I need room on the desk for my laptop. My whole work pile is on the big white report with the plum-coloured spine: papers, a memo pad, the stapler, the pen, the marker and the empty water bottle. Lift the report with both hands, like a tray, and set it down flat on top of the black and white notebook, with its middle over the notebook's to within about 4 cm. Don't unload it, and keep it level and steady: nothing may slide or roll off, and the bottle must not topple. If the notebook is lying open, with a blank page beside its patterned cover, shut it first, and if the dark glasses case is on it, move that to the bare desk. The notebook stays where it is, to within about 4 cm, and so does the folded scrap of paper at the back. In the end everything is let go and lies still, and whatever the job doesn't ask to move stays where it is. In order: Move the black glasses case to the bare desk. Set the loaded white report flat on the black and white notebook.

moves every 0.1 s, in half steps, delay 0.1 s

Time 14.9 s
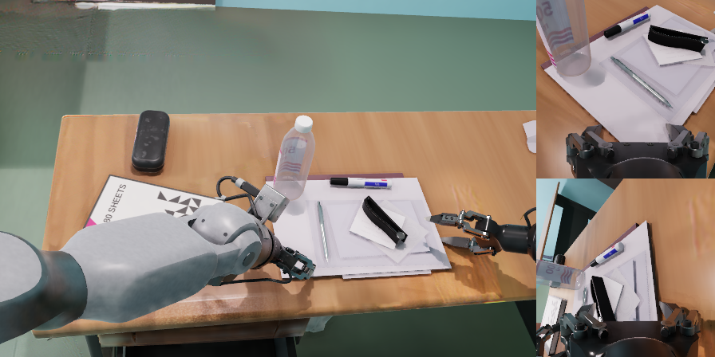C549 R601713403425551542559580508088e682620303 L537722389545578544577491437089e446618301

R468476486 L544480488499506494500
R468468486499494504500 L542472487499506494500
R467464490501494506500 L542470489501506494500
R466462496503496507500 L539470493502506492500
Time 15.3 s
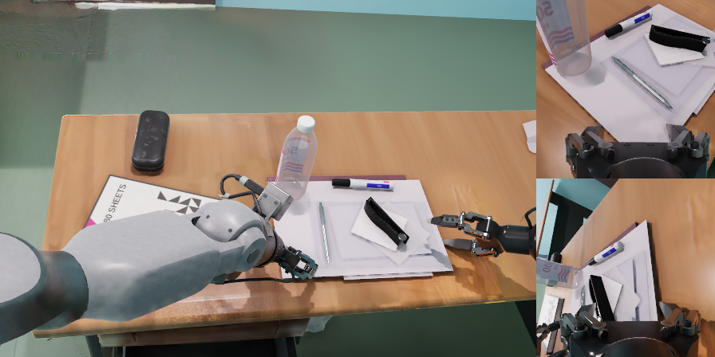C549 R601712402426553542561579507088e682620301 L538720389545578544577491437090e446618301

R464466496501496506500 L539474491500506492500
R464466496501494506500 L539476491499506494500
R466470496503494507500 L540478489501506494500
R466472496503494507500 L540482489501506494500
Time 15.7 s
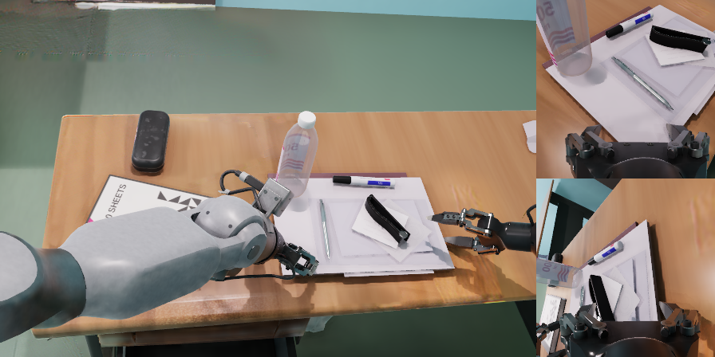C549 R601710402426554541561579506088e683620300 L537718389545578544577491437090e446617301

R466474494503496507500 L540484489502506492500
R466474494502496509500 L540484489500506492500
R466474496502494509500 L540484489499506494500
R468476497503494507500 L540486489499508494500
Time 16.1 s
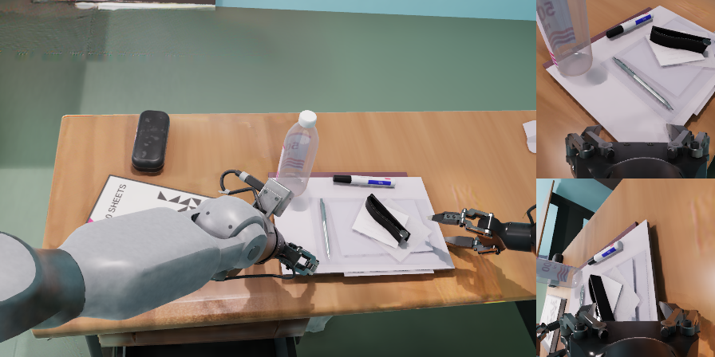C549 R601711402426554541561579506088e683620300 L537718389545578544577491437090e445617301

R467474499503494507500 L541486491501508494500
R466472498502496509500 L539486491501506494500
R466472498502496509500 L540486489499506494500
R466472498503494507500 L540486489500506492500
